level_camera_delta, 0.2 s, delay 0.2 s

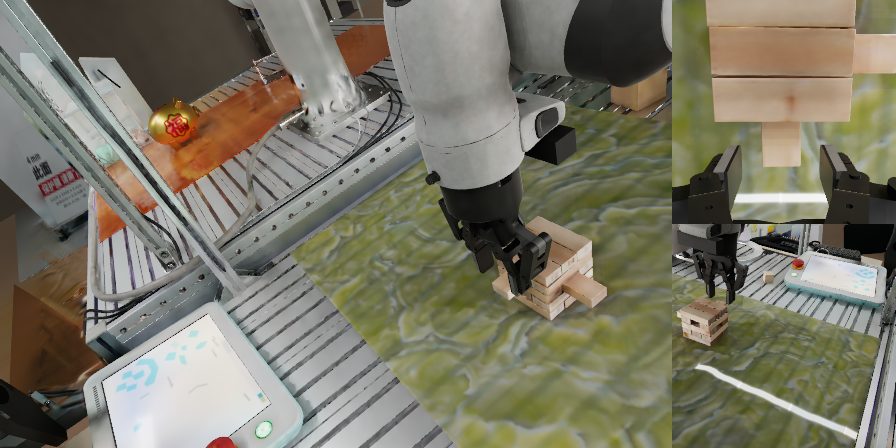R 45 392 354, 0 100 0, 49 0 -87, 45. Camera 476, -23 57 79, 92 38 0

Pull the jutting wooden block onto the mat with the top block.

R503515501500500500501
